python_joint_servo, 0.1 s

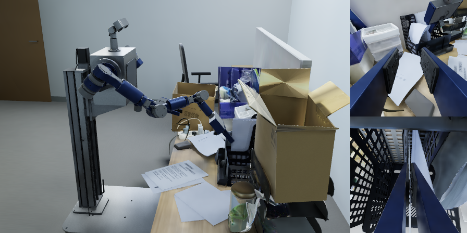R joints -41 105 56 -48 -11 66 -142, 653 -73 187, 64 -4 -77, -1 100 -6, 2. L joints -41 -71 130 -128 108 24 -84, 336 207 241, 93 -33 -17, -36 -92 -16, 31. Camera 520 -1775 940, -10 93 -34, 99 10 0
right.servo_j([-0.721, 1.836, 0.980, -0.838, -0.184, 1.143, -2.480])
right.gripper.move(0.002)
left.servo_j([-0.715, -1.240, 2.272, -2.242, 1.887, 0.411, -1.463])
left.gripper.move(0.031)

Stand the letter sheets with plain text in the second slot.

right.servo_j([-0.722, 1.835, 0.980, -0.840, -0.181, 1.143, -2.480])
right.gripper.move(0.017)
left.servo_j([-0.716, -1.246, 2.278, -2.234, 1.909, 0.417, -1.472])
left.gripper.move(0.029)
